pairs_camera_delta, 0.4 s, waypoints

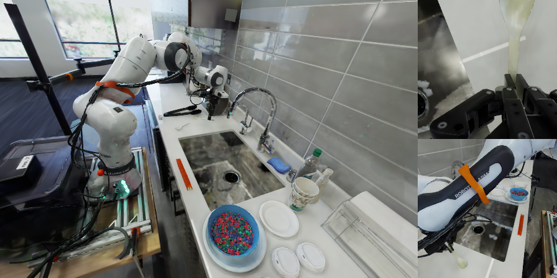R 4 -148 1205, -24 88 41, -2 -43 90, 10. Camera 634, 7 -82 -57

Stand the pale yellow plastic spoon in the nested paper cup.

position x=-6 y=+14 z=-47 rotation rx=+0.6 ry=-0.6 rz=-2.7 grip=-10
